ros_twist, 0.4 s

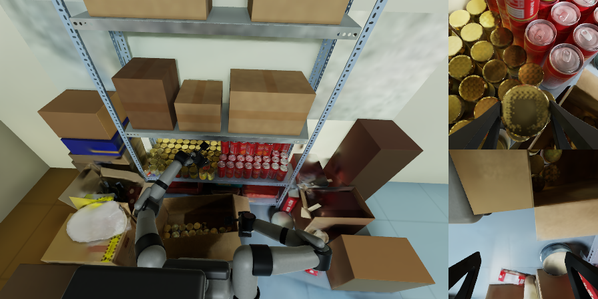R 300 -183 -10, 1 -1 -100, 100 0 1, 89. L 643 64 164, 50 -47 -73, -69 -73 0, 50. Camera -108 -69 1038, 70 1 -72, 4 -100 2

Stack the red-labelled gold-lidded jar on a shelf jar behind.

right_twist: {linear: {x: 0.000, y: 0.000, z: 0.000}, angular: {x: 0.00, y: 0.00, z: 0.00}}
right_gripper: {position: 0.089}
left_twist: {linear: {x: 0.042, y: 0.000, z: -0.004}, angular: {x: 0.00, y: 0.00, z: 0.04}}
left_gripper: {position: 0.030}
